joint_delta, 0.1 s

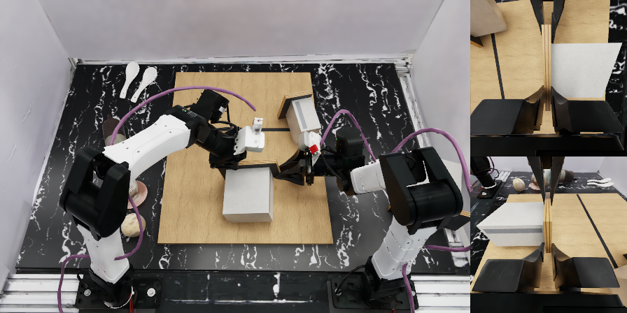R joints 13 102 33 39 -72 -29, 299 -90 72, 8 98 -15, 100 -8 3, 13. L joints -33 103 77 -39 35 54, 304 26 102, -1 -67 -74, -100 6 -4, 13. Camera -185 28 953, 51 0 -86, 0 -100 0

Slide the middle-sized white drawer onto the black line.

R531449525394534479495 L555449400613615530487
